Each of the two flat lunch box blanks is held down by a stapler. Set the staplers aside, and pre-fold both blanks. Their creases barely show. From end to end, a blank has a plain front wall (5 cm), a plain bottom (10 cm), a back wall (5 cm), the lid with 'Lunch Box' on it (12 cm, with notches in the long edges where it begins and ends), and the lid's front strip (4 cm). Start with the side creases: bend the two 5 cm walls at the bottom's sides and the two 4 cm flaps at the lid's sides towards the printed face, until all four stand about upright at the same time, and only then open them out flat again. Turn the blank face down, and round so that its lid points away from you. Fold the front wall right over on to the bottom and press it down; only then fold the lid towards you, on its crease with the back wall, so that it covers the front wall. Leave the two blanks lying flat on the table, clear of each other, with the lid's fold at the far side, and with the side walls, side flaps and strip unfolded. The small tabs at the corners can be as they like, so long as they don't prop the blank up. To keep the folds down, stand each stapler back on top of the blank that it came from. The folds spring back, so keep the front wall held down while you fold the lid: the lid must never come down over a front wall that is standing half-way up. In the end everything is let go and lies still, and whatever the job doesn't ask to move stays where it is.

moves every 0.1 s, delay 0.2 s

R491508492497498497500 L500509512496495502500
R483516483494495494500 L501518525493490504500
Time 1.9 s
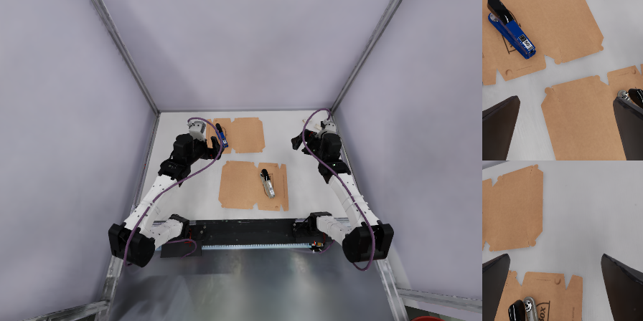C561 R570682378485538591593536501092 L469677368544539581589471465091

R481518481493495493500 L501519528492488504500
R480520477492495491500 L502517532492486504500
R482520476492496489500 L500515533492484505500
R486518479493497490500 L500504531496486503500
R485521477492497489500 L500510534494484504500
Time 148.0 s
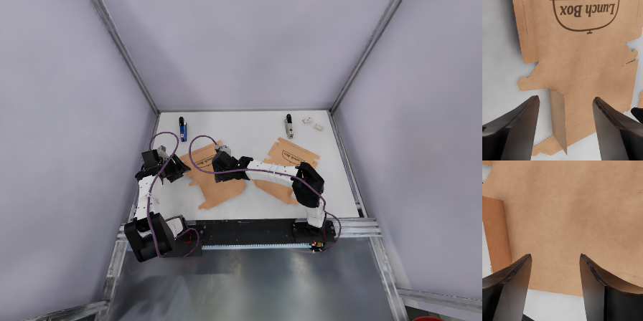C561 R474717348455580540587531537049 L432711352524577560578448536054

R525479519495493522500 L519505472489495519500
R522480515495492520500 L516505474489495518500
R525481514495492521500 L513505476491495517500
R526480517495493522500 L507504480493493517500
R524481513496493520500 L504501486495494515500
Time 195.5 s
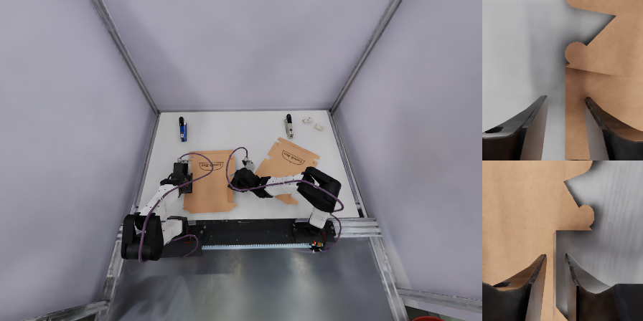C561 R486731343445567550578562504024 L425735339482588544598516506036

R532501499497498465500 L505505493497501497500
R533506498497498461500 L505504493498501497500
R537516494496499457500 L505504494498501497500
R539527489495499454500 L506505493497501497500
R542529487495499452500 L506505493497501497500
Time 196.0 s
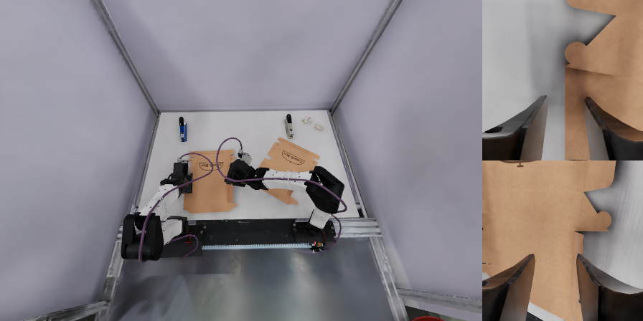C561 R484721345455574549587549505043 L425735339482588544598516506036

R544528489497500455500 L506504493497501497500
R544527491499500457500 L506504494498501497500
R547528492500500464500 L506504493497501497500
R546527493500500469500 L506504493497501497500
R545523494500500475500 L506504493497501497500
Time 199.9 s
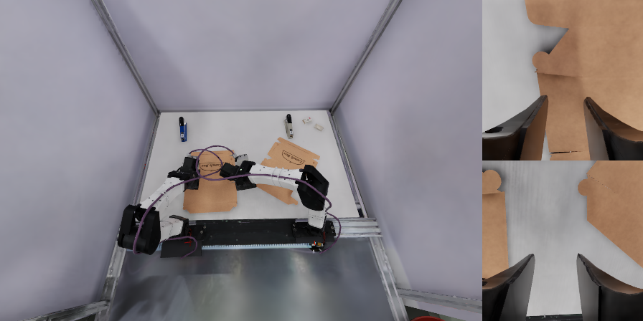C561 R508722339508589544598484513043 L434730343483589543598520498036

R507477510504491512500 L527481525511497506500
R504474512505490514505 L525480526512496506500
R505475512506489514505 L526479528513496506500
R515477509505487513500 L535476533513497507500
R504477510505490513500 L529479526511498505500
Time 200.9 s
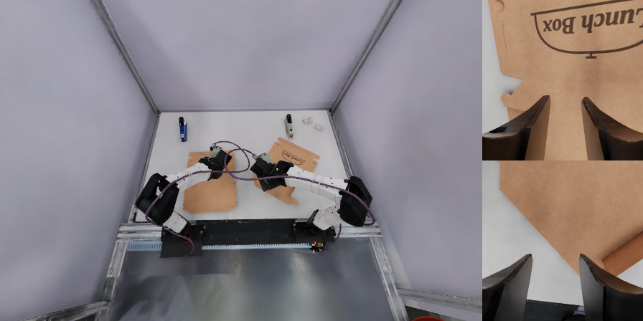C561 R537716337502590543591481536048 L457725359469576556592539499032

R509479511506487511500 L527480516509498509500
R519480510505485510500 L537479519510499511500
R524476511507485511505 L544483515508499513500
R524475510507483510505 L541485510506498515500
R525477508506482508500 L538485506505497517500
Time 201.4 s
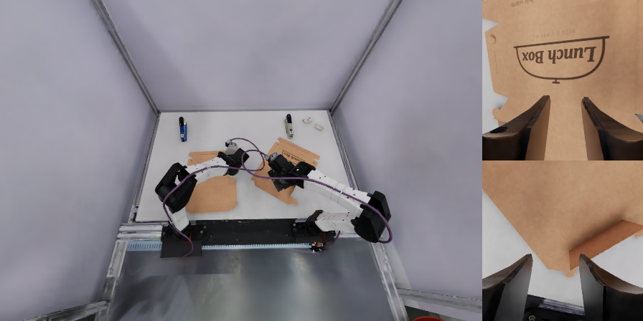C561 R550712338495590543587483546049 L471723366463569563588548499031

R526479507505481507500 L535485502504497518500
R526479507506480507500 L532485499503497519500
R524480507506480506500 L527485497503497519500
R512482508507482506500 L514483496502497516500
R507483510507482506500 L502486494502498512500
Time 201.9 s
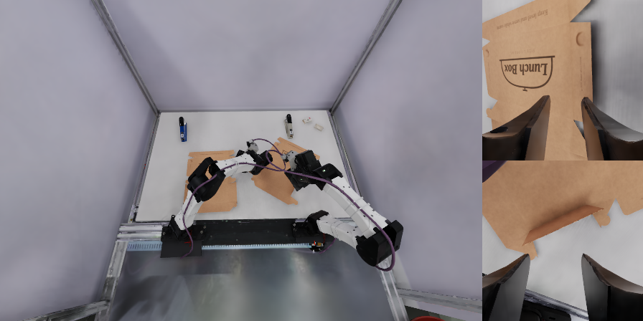C561 R568708337488590542581484556053 L491725370453560564578562500031

R503483511508484507500 L494487494502498508500
R504481513509486507500 L495488497504499505500
R504479515510489507500 L500490499504500503500
R500478516511489507500 L502492500504500502500
R498478518511490507500 L503492500504500502500
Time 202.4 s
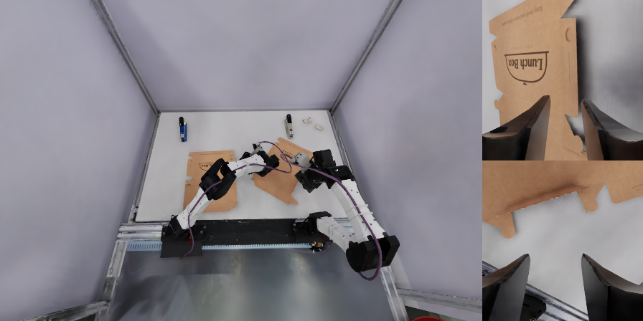C561 R577707335484591538575486565053 L493727369445556563572570500031

R496476520512491507500 L504491500504501501500
R497475521513493507500 L504490501504501501500
R497474522513493507500 L505489501504501501500
R498474522513494506500 L505491501504501501500
R495475523513495506500 L505490501504501501500
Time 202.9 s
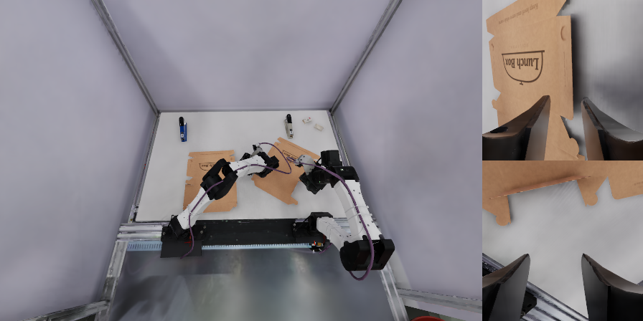C561 R581707333480592534569489571053 L493729369444555562571571500031

R493476523513496506500 L505489501505501500500
R491477523513497506500 L506486501505501500500
R492477523513498506500 L506485502505501499500
R492477523513498506500 L505485501505501500500
R492477523513498506500 L505485502505501500500
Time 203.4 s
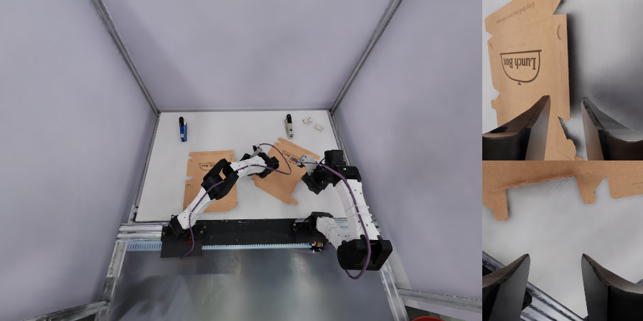C561 R582707333478591534567489573053 L493730369444555562570571500031

R493479522512499505500 L504486501505501500500
R494485518510499503500 L502488501503500500500
R496492512507499502500 L499492500
R498496507504500501500 L498493500
R500498504 L498496500
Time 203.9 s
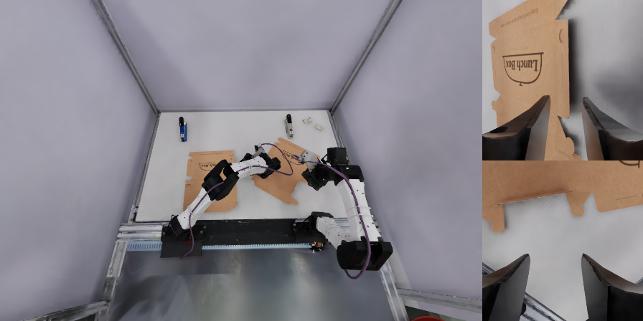C561 R580702338473587541566486573053 L495728369445552565570571502031

L498498500
L499498500
hold
R501501499
R501501499
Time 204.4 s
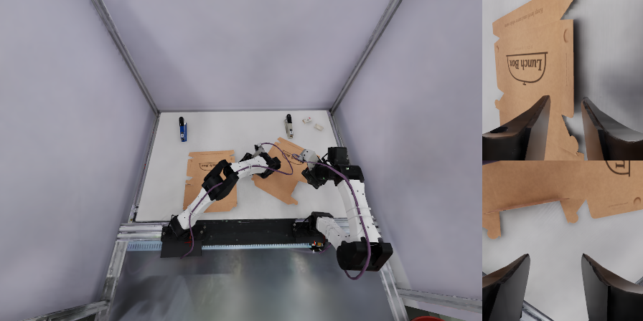C561 R580701340472586544566484573053 L495727369444552565570572503031

R501501499
R501501499
R501501499
R501501499
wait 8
L500507498
L500512497500501500500
L499515496
L499514497
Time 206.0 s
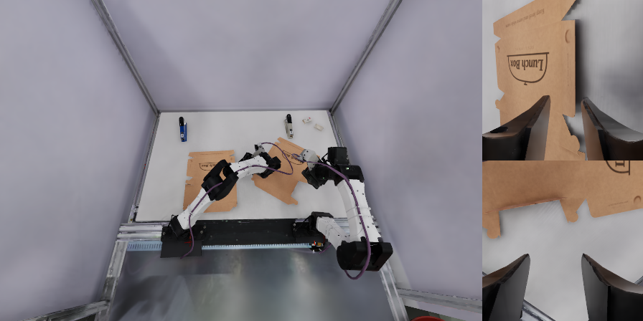C561 R580701340473586544567484573053 L495727369444552565570571503031

L501512499
L503511500
L501511499
L501512499
L500514499
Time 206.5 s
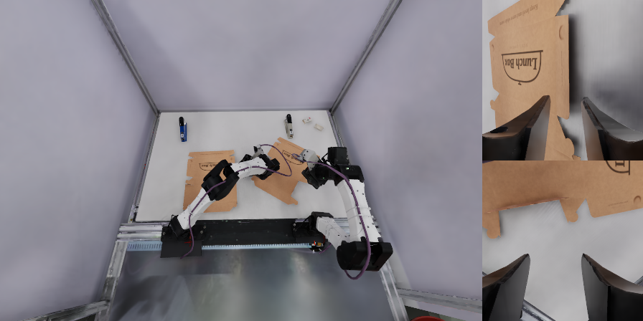C561 R580701340473586544567484573053 L494730368444552565570571503031

L500513499
L500512499
L500510499
L500509499
L499509499
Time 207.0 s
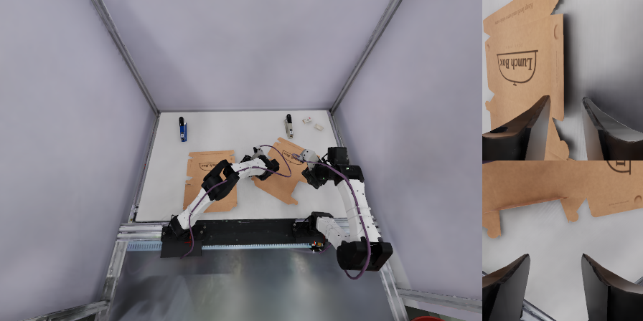C561 R580701339473586544567484573053 L494732369445552565571571503031

L499509498
L499508498
L500507499
L500506499
L500506499
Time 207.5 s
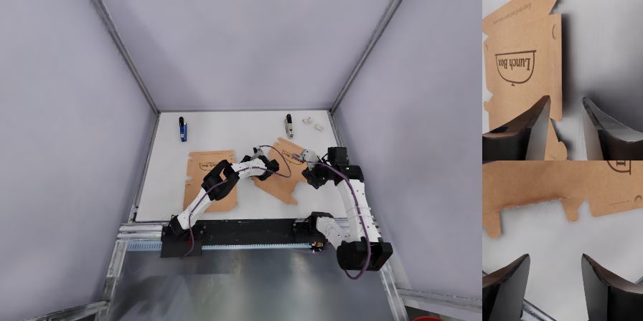C561 R580701339473586544567484573053 L494732369445552565571570504031

L500506499
L500506499
L499506499
L499506499
L499505498
L499505499
L499505499
L499505499
L499505499
L499505498
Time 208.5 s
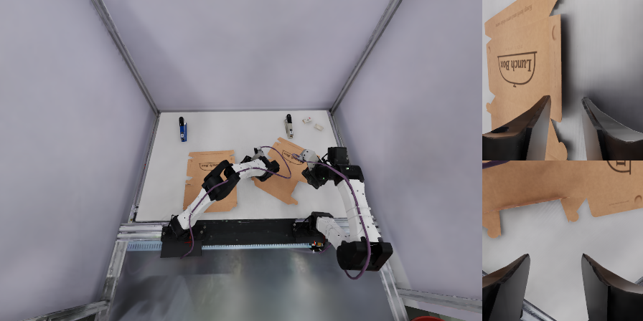C561 R580701339473586544567484573053 L494732369445550567569572503030

L495508498
L491510498
L484509497
L480507496497499496500
L476507495495498494500
L476506497495497493500
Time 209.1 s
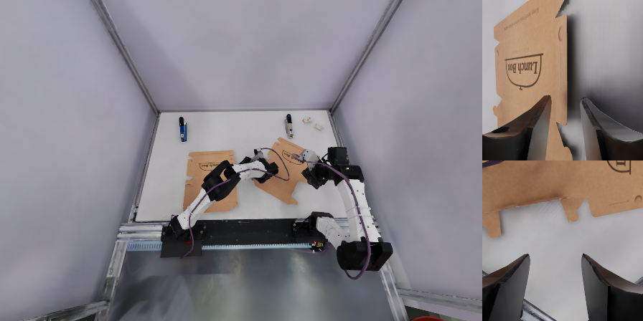C561 R580701339473586544567484573053 L492732369444546569566575503030

L484506499495496492500
L490501500496497492500
L494497499496497492500
L496494499496497492486
L498492499496497493486
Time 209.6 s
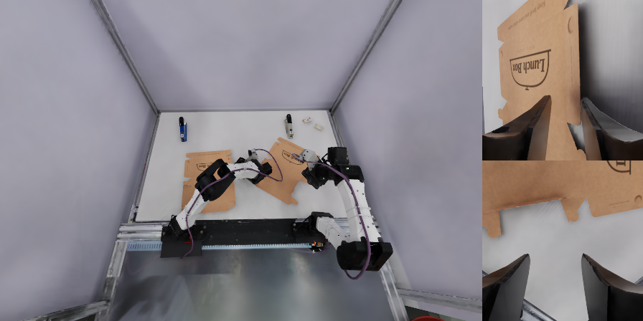C561 R580701339473586544567484573053 L484732368444546569565576503030

L501490499497498494474
L503486501499498495484
L503481502500499496492
L506482502500498493500
L507483502500498492500
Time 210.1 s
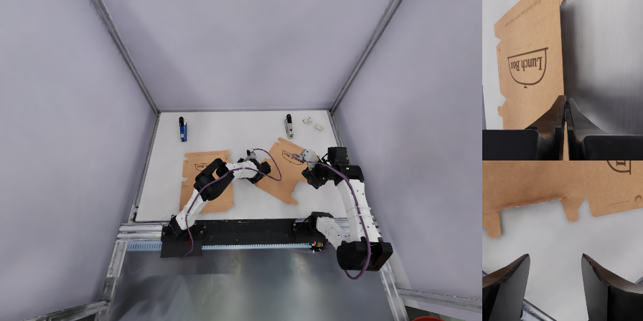C561 R580701339473586544567484573053 L483732367443548567565576500002

L507484502500498492500
L506484502500498492499
L506485502501498493499
L506485502501498493499
L506485502501498493499
L505485502501499494499
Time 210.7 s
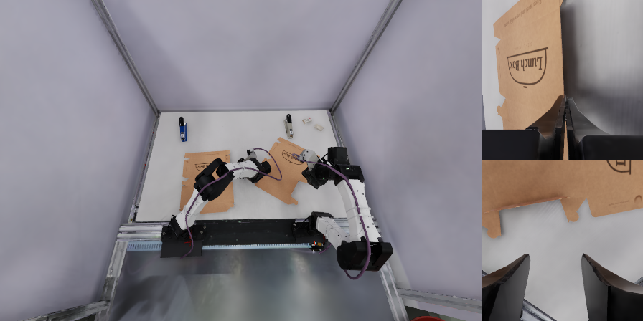C561 R580701339473586544567484573053 L483732367443549566565576500002

L503487502501499495499
L501489502501500497499
L499491503
L497494503
L497496503502500502499
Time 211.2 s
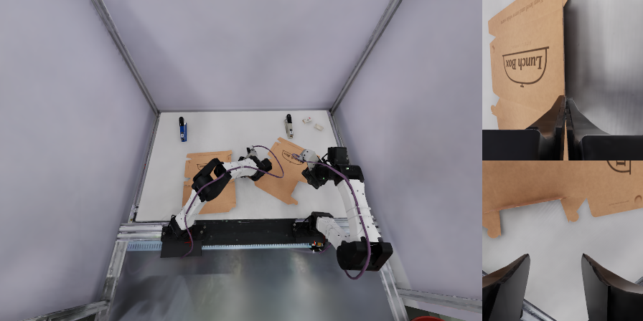C561 R580701339473586544567484573053 L485730367446554564571570500002

L498497502502501503499
L498497502502501503499
L498497502502501503499
L498498502
L498498502
hold
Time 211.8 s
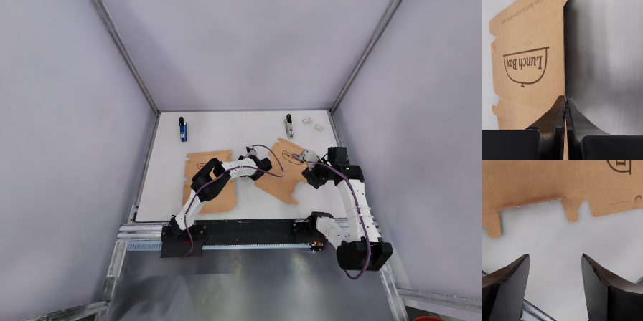C561 R580701339473586544567484573053 L485729367446554565571570501002

hold
hold
hold
L500502499
L500502499
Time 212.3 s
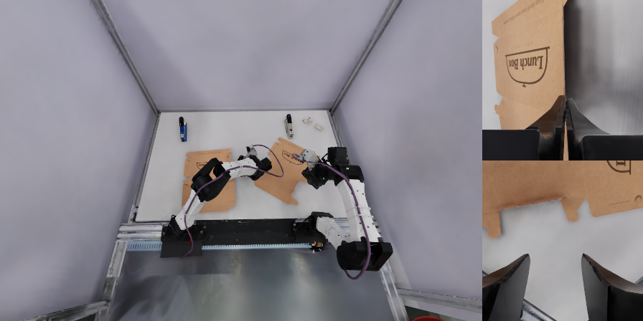C561 R580701339473586544567484573053 L485728368446552566570571502002

L500502499
L500502499
L500487499499500496499
L500472499500500493499
L500458499500500490499
L500462498499499490499
L499462498498499488499
L500465497496500486499
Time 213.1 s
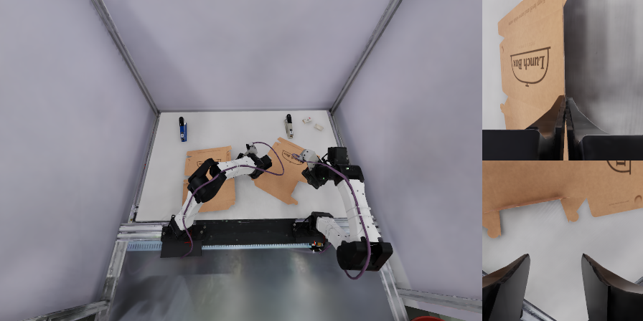C561 R580701339473586544567484573053 L485723368448552567572569503002

L501462497496500483499
L503466498497500485499
L505462499498500483499
L506463498497501483499
L506461497496501482499
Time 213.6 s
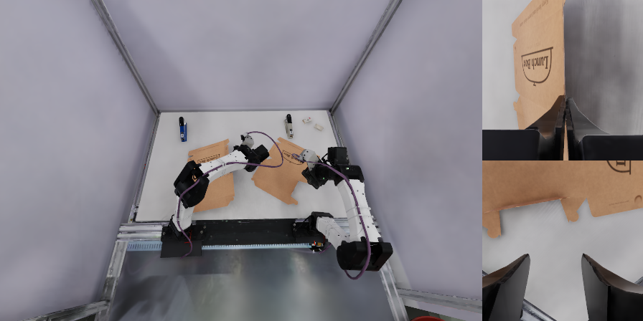C561 R580701339473586544567484573053 L483705368455558568582557505002

L505467498496501485499
L507463498497501484499
L508464497496502484499
L508460496496502483499
L507467496497502485499
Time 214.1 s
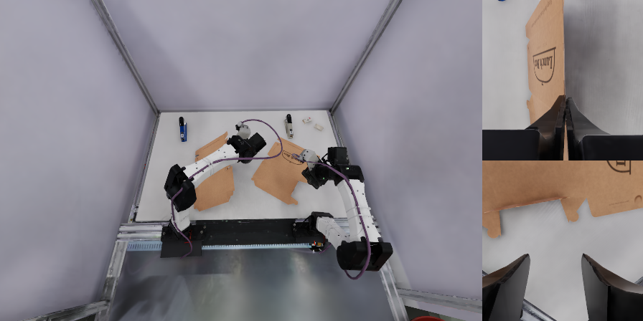C561 R580701339473586544567484573053 L483691368465564568590543506002

L511465497498502483499
L516465498498502482499
L521464501498501480499
L529466505499500478499
L535475507498500478499
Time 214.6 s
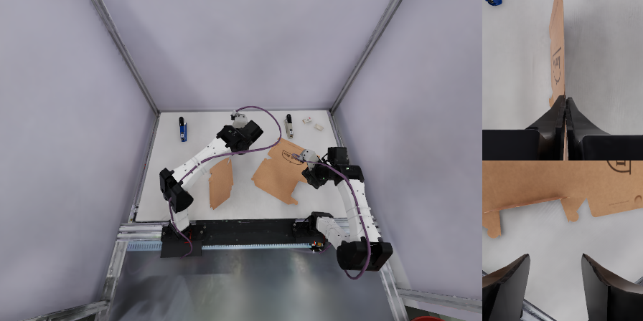C561 R580701339473586544567484573053 L485675369477568570596527505002

L538488507496500481499
L542499506495500479499
L546504504495501475499
L548509502496501471499
L551509504498502467499
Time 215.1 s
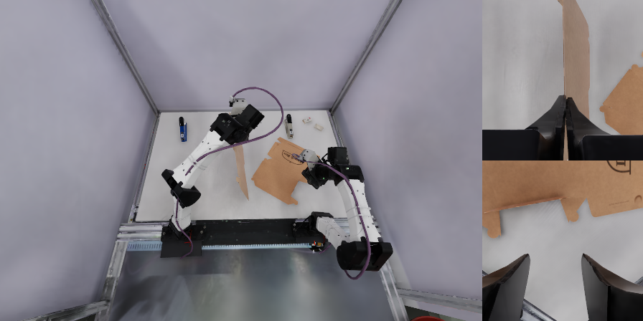C561 R580701339473586544567484573053 L493662372490568573600506507002

R486502496502497500500 L549508505500502467499
R471505493504494499500 L545497505503502466499
R459507490507492499500 L542486507506502466499
R468509492506496499500 L536482507506502470499
R472511495506500499500 L518485508505502475499
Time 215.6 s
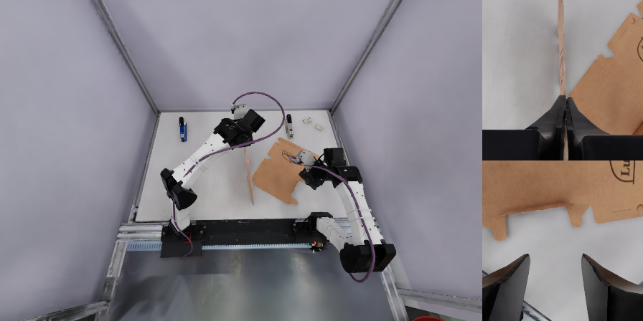C561 R574701338470585543561482577053 L504671371506572569598483509002

R471511498506501498500 L501490510503502480499
R463512497508499498500 L486494509502503482499
R471510499506500499500 L491490509503503484499
R473508502508503499500 L491489507504505485499
R470508502509503500500 L489491507504507486499
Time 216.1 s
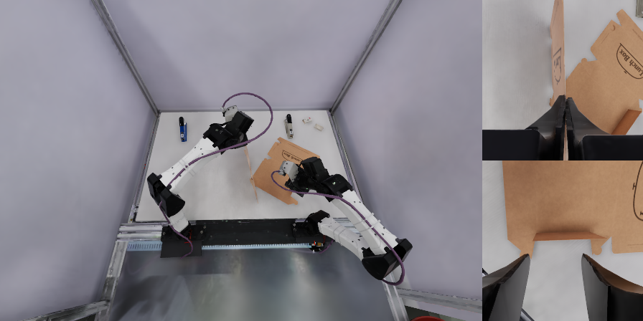C561 R559703332464583544548476584053 L499672372515570570594467513002

R461511499510499499500 L480498507502507488499
R469510500508501500500 L485495508502507489499
R470508503509502500495 L485496507502507490499
R468507504510502501495 L487498507503509489499
R460508500511499501500 L480501506503509489499
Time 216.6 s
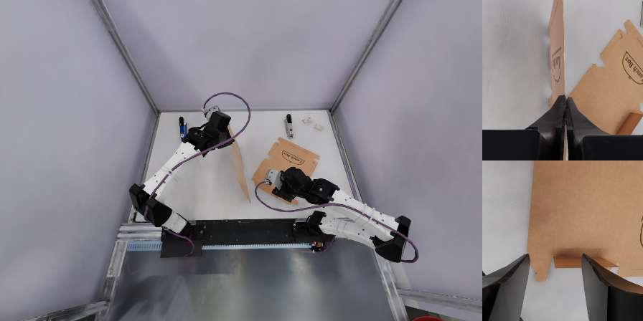C561 R546706329463581545540470586052 L485673373518568571591461515002

R467507501509500501500 L485500505502508491499
R467507502510500502500 L486500505503509491499
R465505502511500502500 L487499504504510490499
R457506498512497502500 L479502502504510489499
R465504500510498503500 L485498503504509490499
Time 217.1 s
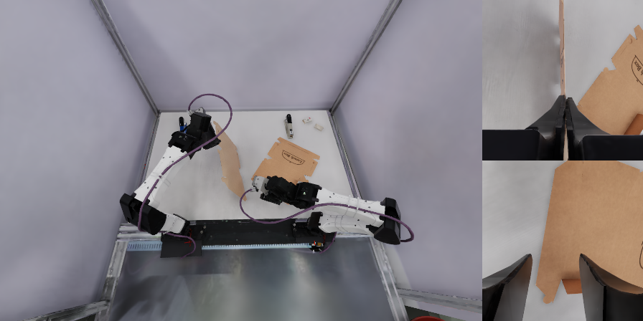C561 R534709327462579548534464587048 L473675374520568570589457516002

R463500501510499504500 L488497504506509490499
R459495502511498506500 L488499504507510489499
R451497498512496505500 L481504503506510488499
R458494500510497506500 L485500504506509489499
R458492501511497506494 L488500505508510488499
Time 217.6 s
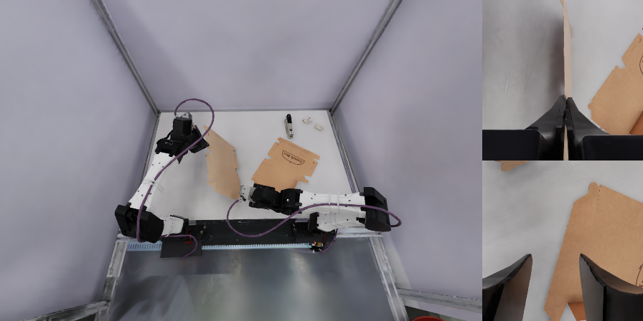C561 R520715323460577550523456587048 L458681372524568569586452517002

R456491501511496506494 L490503505509511487499
R448493498512494505495 L484508504509511485499
R458494498511495505500 L488503506509510487499
R458494499511495505500 L491503507510511487499
R457493499511495505500 L493505507511512486499
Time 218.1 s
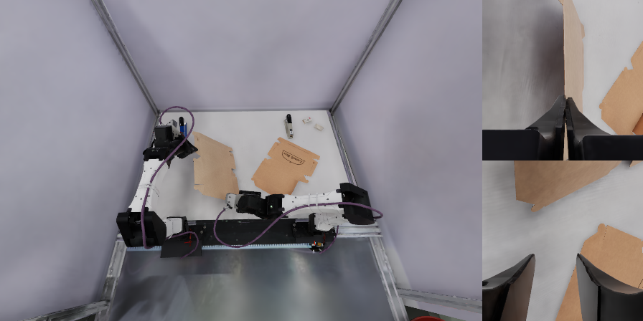C561 R505717320456574551515450585042 L444688371529566569581444520002

R449493497512493505500 L487513506510511485499
R458494497510495504500 L490509506509510487499
R459494496511494504500 L492512508510511487499
R457493496511494504500 L493515508511511486499
R450494495512493504500 L487522507510510485499
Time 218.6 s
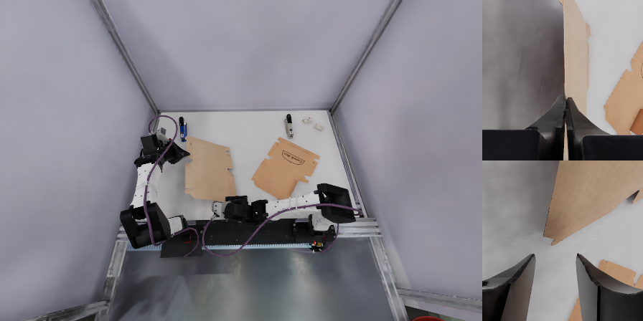C561 R492720317451571551507445583042 L435696370535562571574436520002

R459494496510495504500 L490516506509509487499
R460494496510494504494 L493516507511510487499
R459493495510494504494 L495516507512511487499
R453494494511493504495 L492522506512510486499
R460495494510494504500 L494519505510509487499
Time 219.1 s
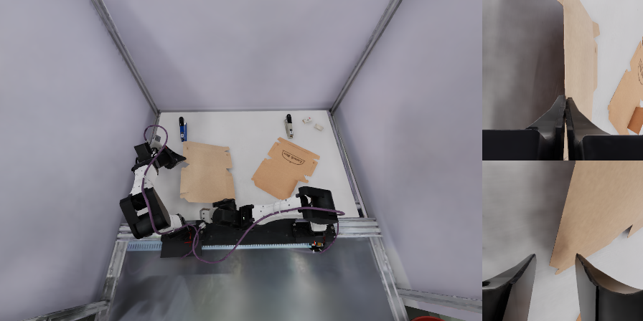C561 R478722314447567551499439579040 L428706369541557571567428519002

R475499497508497503500 L499515505511509490499
R488499500506500504500 L503509506512509493499
R492499502505501504500 L504508506512509495499
R493500502505502505500 L504508505511508495499
R495501502504502504500 L504505505510508496499
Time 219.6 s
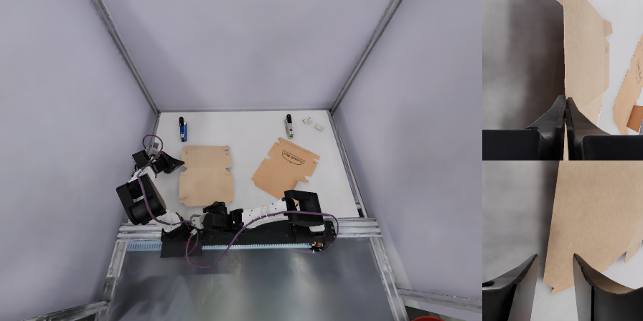C561 R467725312443565551492434575036 L423719370547551572559421517002

R497502501504502503500 L504503504510508496499
R498502501504502503500 L504501504509508496499
R499502501504502503500 L505501503509507495499
R499503501504502503500 L505502502508507495499
R501505501504502502500 L506502502508507495499
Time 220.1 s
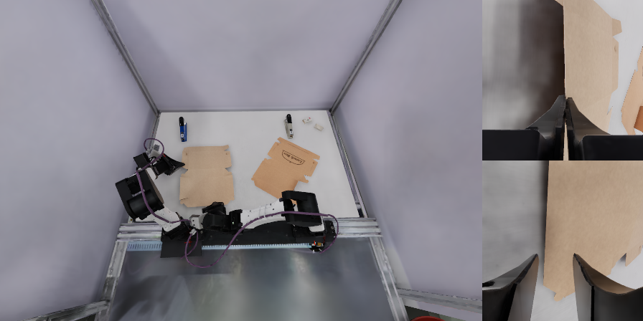C561 R465726312442563551493433574036 L422723370548550572560421515002

R502505501504502501500 L506500502508507495499
R503504501503501501500 L507497502508507495499
R503503501503501501500 L507494502508507494499
R503502501503501501500 L507493502507507494499
R503502501503502501500 L508493502507507494499
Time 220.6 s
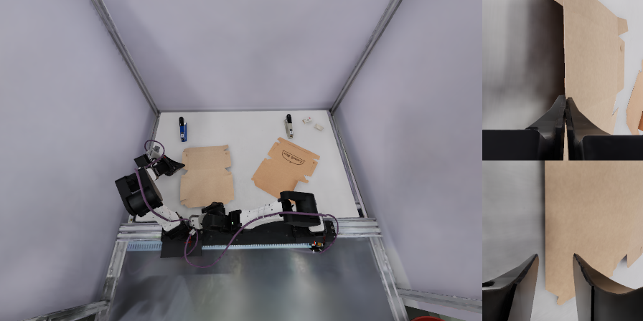C561 R464727312441562551494433574036 L421726370548549573560421514002

R504502501503502501500 L508493501506506495499
R504502501503502501500 L507491501506506496499
R502501500 L506491500505505497499
L505494499503504497499
L503497500501502498499
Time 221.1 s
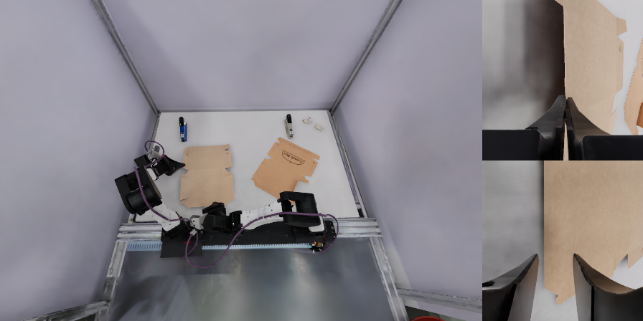C561 R465727312441561553495432573036 L422726371551546573558419510002

L502499500
hold
hold
hold
R498506499500499500500 L500495501
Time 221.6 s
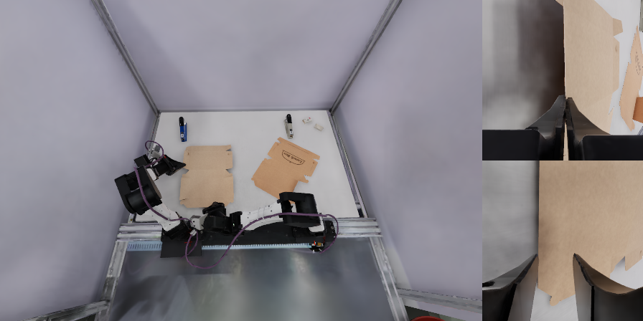C561 R465727313441560554496431572036 L423724370555542572556418505002

R496511498 L500492501
R495511498500498500500 L500491501
R497511499 L501487501
R497506499 L501485500
R498505499 L501483500
R499507500 L501482501
R501509500 L502483500
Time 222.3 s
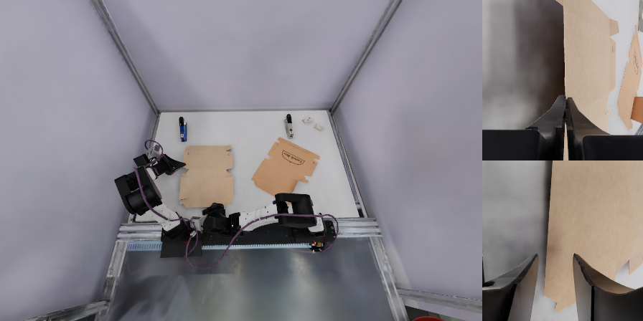C561 R464731313441560554495430571036 L423723371555542572556417506002

R501510500 L502483500
R501508500 L502486500
R500505500 L502489500
R501504500 L501492500
R501504500 L501493500
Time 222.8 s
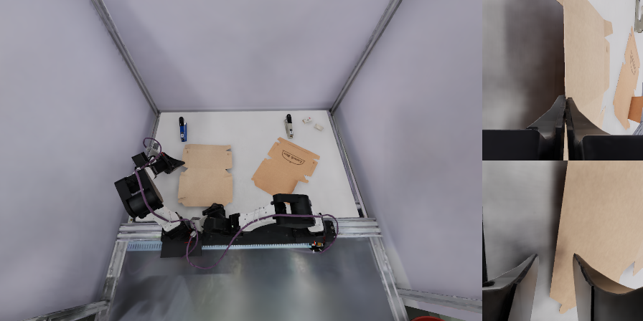C561 R464732313440559554495430571036 L423719371555542572556418505002

R501504500 L501493500
R501504500 L501493500
R501504500 L500493501
R502504500 L499495501
R502504500
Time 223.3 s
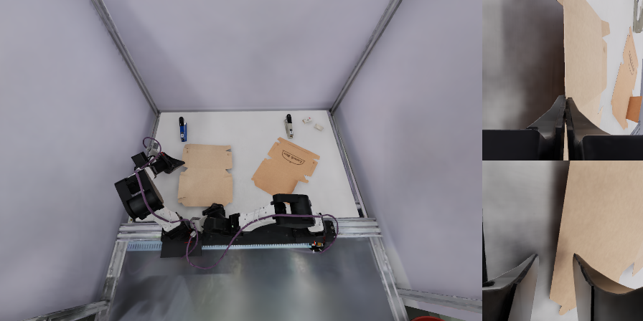C561 R463732313440559554496430571036 L423718370555542572556417505002

R502504500
R502504500 L500503500
R502504499 L500503500
R502503499 L500502500
R502503499
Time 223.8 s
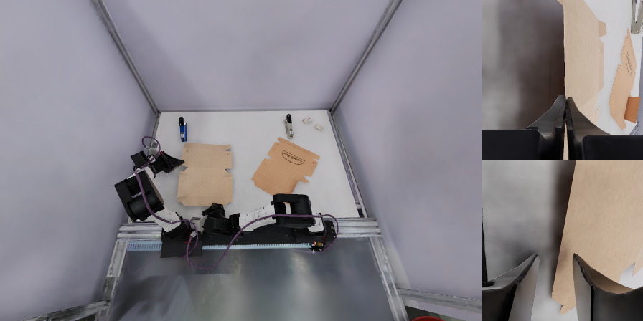C561 R463732312440558554496430571035 L423717371554542573556417506002

R502503499
R502503498
R502503498
R502503499
R502503499
R501506502
R501509505
R500509512
R500509519
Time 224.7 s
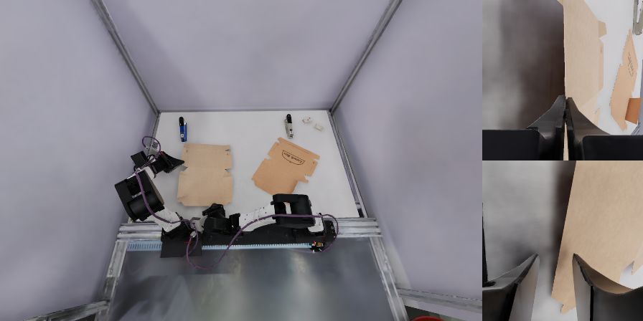C561 R463733312440558554496430571035 L423717371554543573556418506002

R501507524 L499510500
R503506526500500497500 L497519500
R503504526501500496500 L497524500
R503503525501500496500 L498528499
R504502518500500496486 L499527498
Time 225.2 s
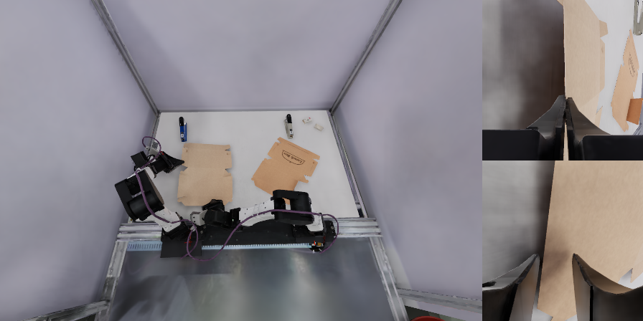C561 R462733318438558552496431573035 L423718371554542573557418506002

R505501514499501496486 L500525497
R505499509494502496468 L499525497
R501495503489501497478 L499525498
R499492504482501498487 L499524499
R500493500475500497500 L499522500
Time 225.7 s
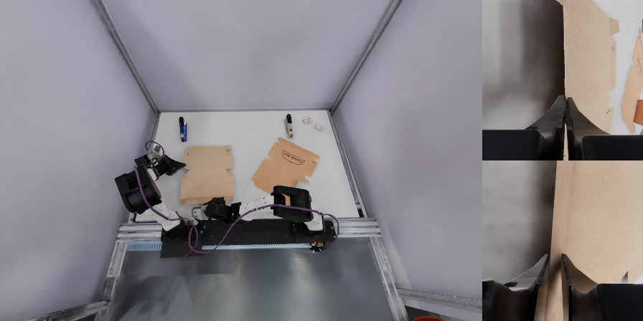C561 R463734323439562550494434575007 L423727371554543572556418507002

R500493500471500497500 L499517498
R501493500469500497500 L500513497
R502493500468500497499 L501509496
R503493499468500497499 L502508495
R502492499468499497499 L501508495
